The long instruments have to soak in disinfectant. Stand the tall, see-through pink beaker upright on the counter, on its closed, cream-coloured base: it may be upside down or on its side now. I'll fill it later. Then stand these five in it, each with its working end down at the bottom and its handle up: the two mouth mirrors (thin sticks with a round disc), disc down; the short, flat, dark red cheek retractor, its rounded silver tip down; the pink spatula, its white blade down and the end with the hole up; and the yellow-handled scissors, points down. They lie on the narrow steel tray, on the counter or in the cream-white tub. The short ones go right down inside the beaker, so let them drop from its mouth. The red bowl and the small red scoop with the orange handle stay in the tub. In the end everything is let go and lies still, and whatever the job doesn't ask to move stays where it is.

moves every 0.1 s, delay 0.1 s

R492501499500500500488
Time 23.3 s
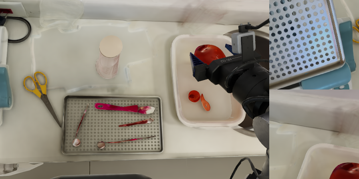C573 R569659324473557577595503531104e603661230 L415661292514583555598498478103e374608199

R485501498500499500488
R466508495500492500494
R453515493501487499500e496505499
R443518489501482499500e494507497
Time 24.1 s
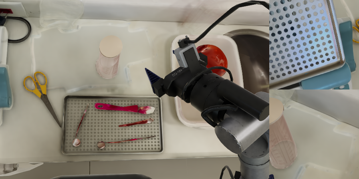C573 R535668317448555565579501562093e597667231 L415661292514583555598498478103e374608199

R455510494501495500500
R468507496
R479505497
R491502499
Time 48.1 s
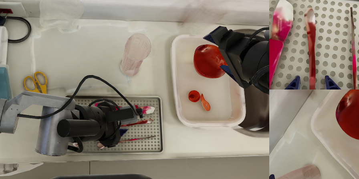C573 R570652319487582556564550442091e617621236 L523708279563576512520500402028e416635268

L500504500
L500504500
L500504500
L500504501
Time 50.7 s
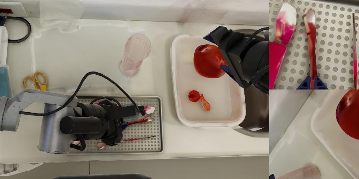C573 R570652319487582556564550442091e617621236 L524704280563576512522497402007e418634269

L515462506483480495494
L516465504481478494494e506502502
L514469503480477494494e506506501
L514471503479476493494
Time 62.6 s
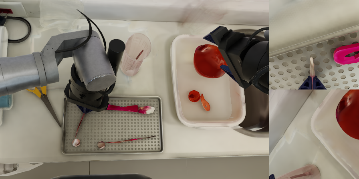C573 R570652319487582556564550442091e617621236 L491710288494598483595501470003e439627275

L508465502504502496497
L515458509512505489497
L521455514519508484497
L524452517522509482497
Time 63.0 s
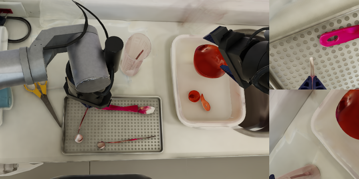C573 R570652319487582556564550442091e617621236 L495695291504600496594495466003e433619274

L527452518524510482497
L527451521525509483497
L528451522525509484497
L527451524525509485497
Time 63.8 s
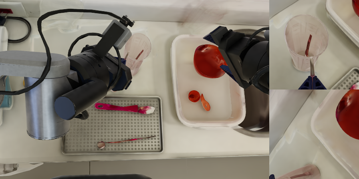C573 R570652319487582556564550442091e617621236 L517655313551566556578492438003e417612270

L518467518523503489497
L515476513521503491497
L512482511520503492497
L509489511516502493497e500530499
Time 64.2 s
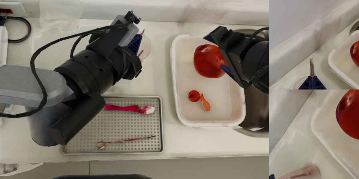C573 R570652319487582556564550442091e617621236 L524641322561534572575504434003e416618270

L506494512513501495497e501529498
L501499512507500497497
L496505510502500499497
L497503505
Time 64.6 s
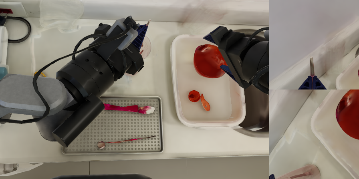C573 R570652319487582556564550442091e617621236 L526639326564519575575510434003e416627269

L498501502
hold
hold
L500505501499500501497
L501511502498500502497
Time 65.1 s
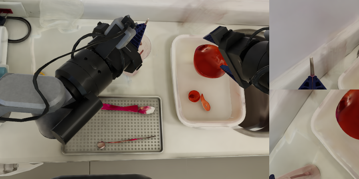C573 R570652319487582556564550442091e617621236 L525640328564519575574510434003e415628269

L502522502497500502497
L503529501497500502497
L501536501
L501536501498500501497
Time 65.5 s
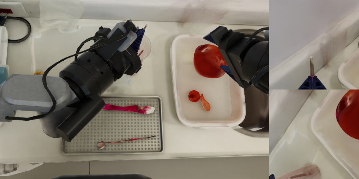C573 R570652319487582556564550442091e617621236 L526648328563523574574510434003e416631269

L500537500
L500533500e501528491
L499528500e501526491
L499522500
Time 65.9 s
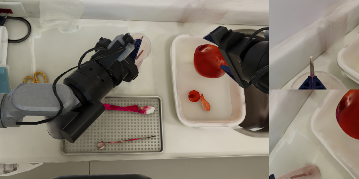C573 R570652319487582556564550442091e617621236 L526664329563524574574511434003e417641266

L500513500
L500510499
L501504500500500500515
L501501500500500500515
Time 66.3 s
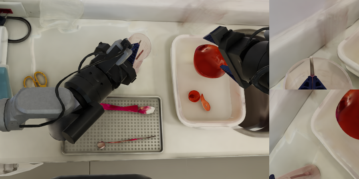C573 R570652319487582556564550442091e617621236 L526669329563524574574510434005e417646264

L501500500500500500511
hold
hold
hold
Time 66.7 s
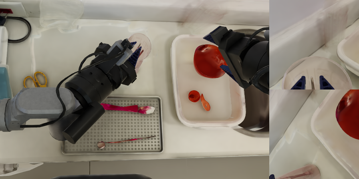C573 R570652319487582556564550442091e617621236 L526670329563524574574510434017e417646264

hold
L496495495
L493492490
L495489474497502504500
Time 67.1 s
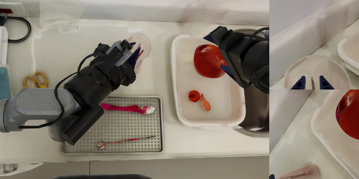C573 R570652319487582556564550442091e617621236 L525669327562525574574510434017e417645265

L498489460495503508500
L506494460493506513500
L510504465489508517500
L512506469488509519508
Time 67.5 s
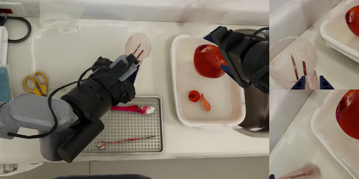C573 R570652319487582556564550442091e617621236 L525668313561543567569514429017e418636268

L514510468488509519508e530473514
L513513468487510519505e533480511
L512518464485511520500
L510519465485512520500
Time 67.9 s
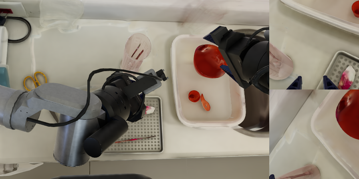C573 R570652319487582556564550442091e617621236 L530675297552572545552515416025e430624274

L509522463483513521500
L505523464481513521500
L503523465481514520500
L502523471484511516500
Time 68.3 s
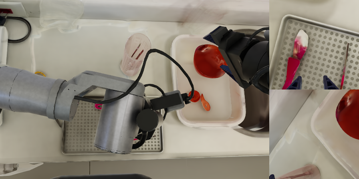C573 R570652319487582556564550442091e617621236 L533685280532594513529503404025e447620275

L502522474486509512500
L503518485493504507500
L506514494
L504507498
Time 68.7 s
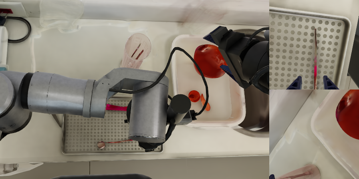C573 R570652319487582556564550442091e617621236 L534693271519598495519492402025e459622273

L501502499
hold
hold
L502505499
L504511497
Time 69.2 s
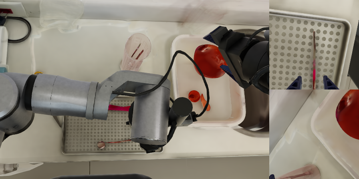C573 R570652319487582556564550442091e617621236 L535694271518598495519492402025e460623273

L505521495500501500500
L505527496499502500500
L502526497
L501522499
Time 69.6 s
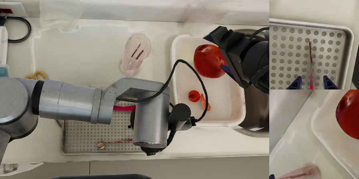C573 R570652319487582556564550442091e617621236 L537703269518598495517491402025e462627272

L500515499e501500500
L500509499e501496501
L499503502
hold
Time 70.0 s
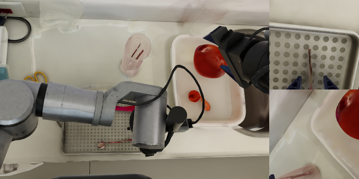C573 R570652319487582556564550442091e617621236 L537709269518598494517491402025e463628272

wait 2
L500501501
L500503501
L500504500
L500504499
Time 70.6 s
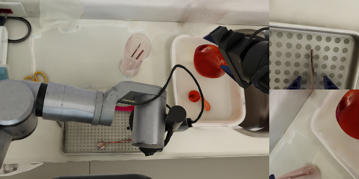C573 R570652319487582556564550442091e617621236 L537709269518598494517491402025e463629272

L500500500
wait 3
L500501500500500500487
L500503500500500500487
L500503500500500500480
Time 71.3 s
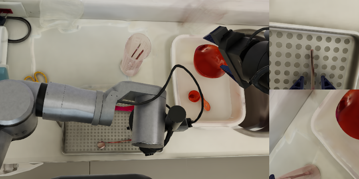C573 R570652319487582556564550442091e617621236 L537709269518598494517491402017e463629272

L500502499500500500486
L500502498
L500502498
L500502498
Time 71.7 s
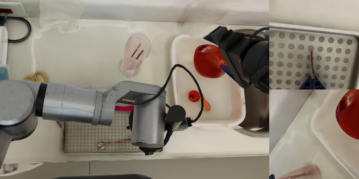C573 R570652319487582556564550442091e617621236 L537710270519598495518491402002e463629272

L500502498
L500502498
L500502498
L500502498
L500502498
L498496498
L497491498
L497477506501499499498
L498467512503498497498
L501458524510493492498
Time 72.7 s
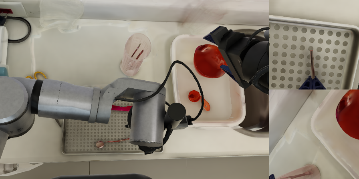C573 R570652319487582556564550442091e617621236 L536704271519598496519492402002e460625273

L502453532515490487498
L501451536518489484498
L500452535519488482498
L499451534518489481498
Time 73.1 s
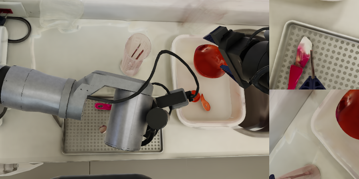C573 R570652319487582556564550442091e617621236 L536687284533592519533507406002e450617275

L498451533517490481499
L496452533517490481498
L495454531516490480498
L493455529516491479498e473516497
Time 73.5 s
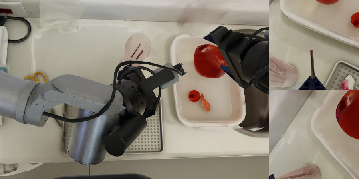C573 R570652319487582556564550442091e617621236 L534663303552567553556520419002e435613275

L491456527515491479498e475522497
L489461525514491479498
L488463523514493480498
L487470518513494481498
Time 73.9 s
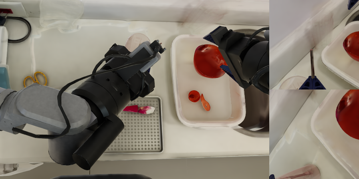C573 R570652319487582556564550442091e617621236 L530644315560533573572518433002e425621273

L487472515513495480498
L488480511512496481499
L487485511512496482499e491542487
L493491511509497485499e497538488
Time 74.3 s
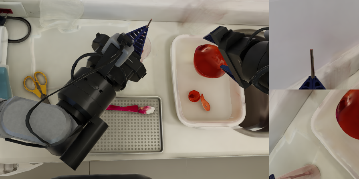C573 R570652319487582556564550442091e617621236 L525631322558499581581509442002e419633269

L496495514507498488499
L502500512504499493499
L505508510
L505504504
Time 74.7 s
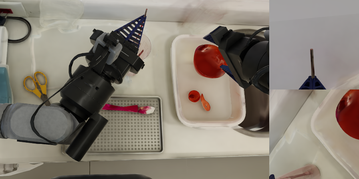C573 R570652319487582556564550442091e617621236 L524629327555483582583502444002e419644266

L502501501
hold
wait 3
L501505501499500501499
L501511503497500502499
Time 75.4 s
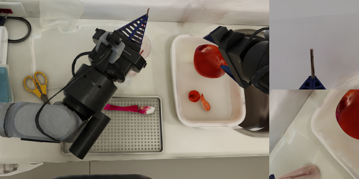C573 R570652319487582556564550442091e617621236 L525630328555484582583502444002e420645266

L502526504496500503499
L503536505496500503499
L502544504496500503499
L500544503497500502499
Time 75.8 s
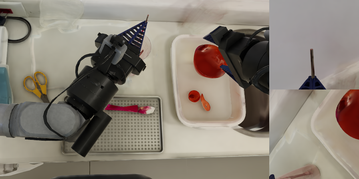C573 R570652319487582556564550442091e617621236 L526639329556489582583502444002e421647265

L499545501
L499543500e503528483
L499536500e503524484
L498529501
